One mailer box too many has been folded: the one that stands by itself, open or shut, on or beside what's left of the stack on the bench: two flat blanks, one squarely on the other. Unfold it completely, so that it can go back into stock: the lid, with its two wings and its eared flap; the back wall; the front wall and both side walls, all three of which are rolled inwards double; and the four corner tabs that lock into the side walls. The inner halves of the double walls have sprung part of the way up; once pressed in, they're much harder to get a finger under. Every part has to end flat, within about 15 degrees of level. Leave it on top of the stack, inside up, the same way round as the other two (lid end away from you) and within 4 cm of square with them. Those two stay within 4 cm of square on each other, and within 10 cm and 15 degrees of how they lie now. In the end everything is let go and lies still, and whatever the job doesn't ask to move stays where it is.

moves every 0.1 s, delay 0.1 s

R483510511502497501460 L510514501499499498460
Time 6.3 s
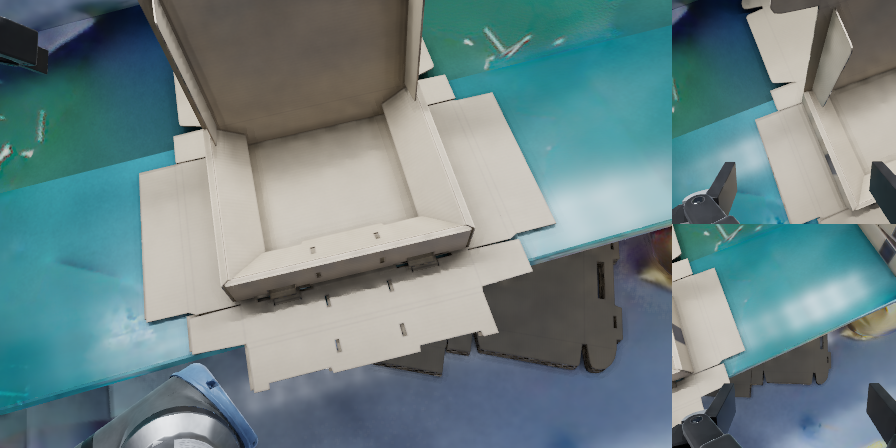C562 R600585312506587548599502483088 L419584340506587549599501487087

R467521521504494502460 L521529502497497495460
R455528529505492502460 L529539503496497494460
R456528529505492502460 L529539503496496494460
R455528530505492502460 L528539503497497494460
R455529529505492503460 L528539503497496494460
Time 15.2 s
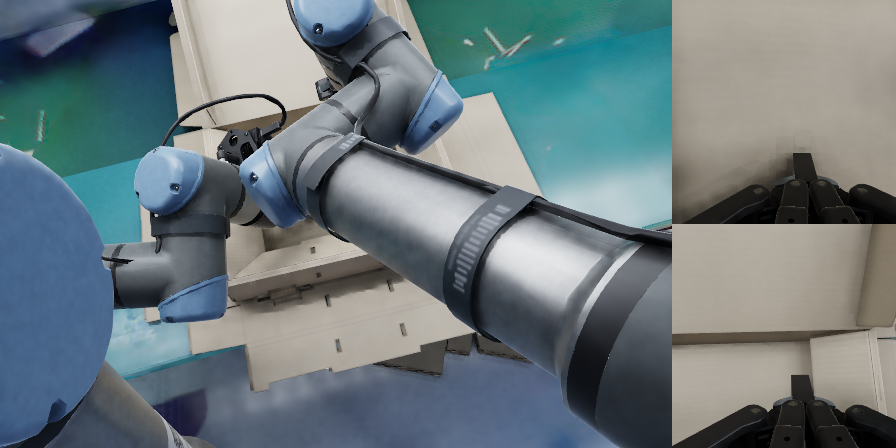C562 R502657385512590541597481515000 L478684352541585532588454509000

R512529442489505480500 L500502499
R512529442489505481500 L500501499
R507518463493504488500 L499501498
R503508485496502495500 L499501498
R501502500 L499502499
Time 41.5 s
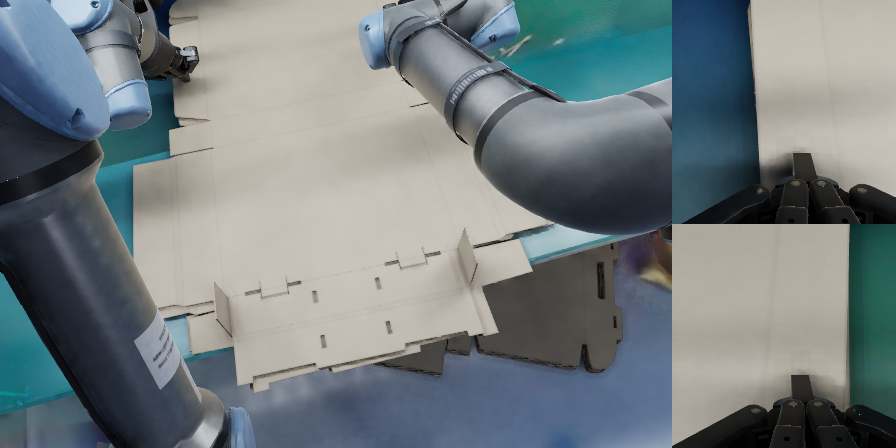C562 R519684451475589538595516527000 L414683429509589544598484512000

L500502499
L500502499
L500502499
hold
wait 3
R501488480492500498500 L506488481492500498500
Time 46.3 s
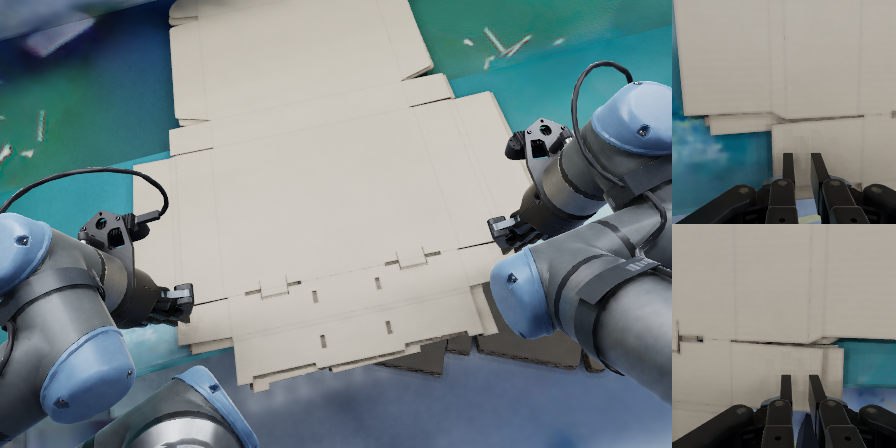C562 R551678331482598505596517521014 L431678307515598511597483518013

R526450519506500503540 L468451508508500500540
R527450520507500502540 L467451508507500500540
R528450521507500502536 L467450508507500500538
R528450520507500503523 L467451508507500501526
R528449520507500503510 L467451508508500501514
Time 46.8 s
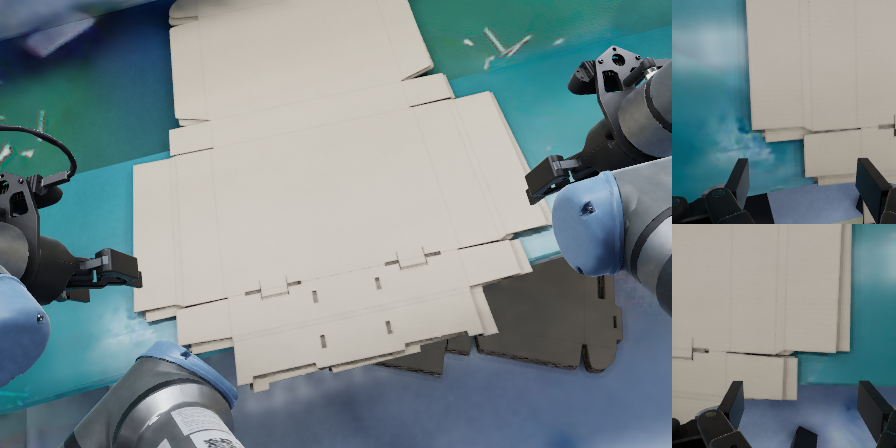C562 R564653340478596514596519523082 L415653311516596522597480516079

R528449520507500503500 L467451508507501501500
R517467513504500502500 L479468505505501500500
R507486505 L491486502
hold
hold
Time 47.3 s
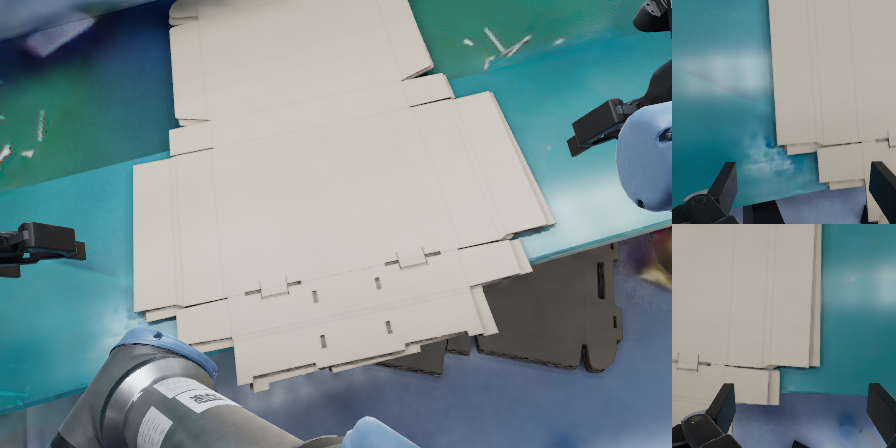C562 R572639346475595520595520524088 L406639313516594529597480513087

hold
hold
hold
hold
hold
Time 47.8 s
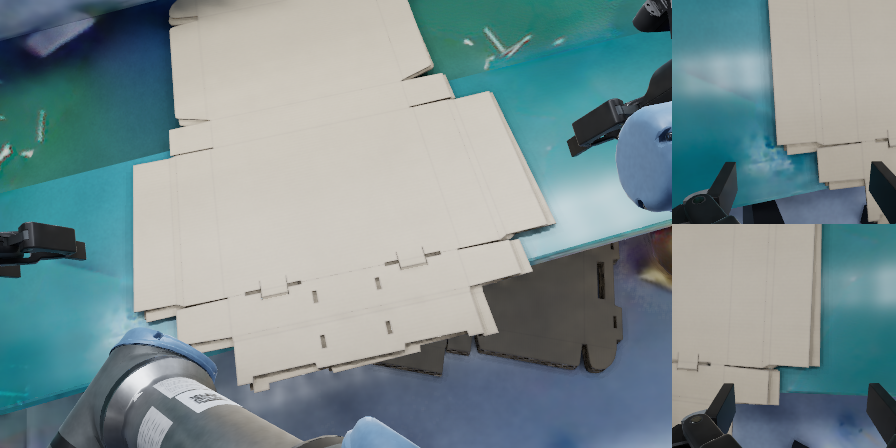C562 R572639346475595520595520524088 L406639313516594529597480513087

hold
hold
hold
hold
hold
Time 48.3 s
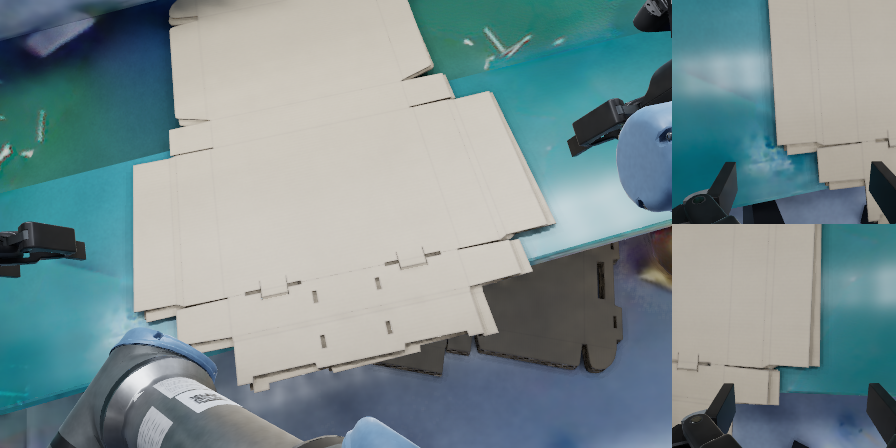C562 R572639346475595520595520524088 L406638313516594529597480513087

hold
hold
hold
hold
hold
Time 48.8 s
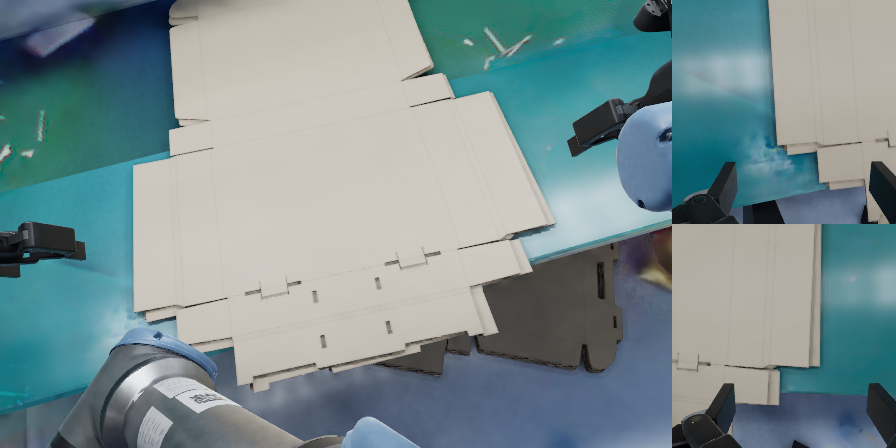C562 R572639346475595520595520524088 L406638313516594529597480513087

done
